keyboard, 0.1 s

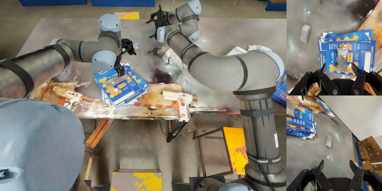R 38 564 823, -75 61 26, -23 -61 76, 88. L -147 601 521, -11 98 15, 57 19 -80, 87. Camera 744, 1 86 51, 100 -1 0

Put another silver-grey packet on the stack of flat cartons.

-
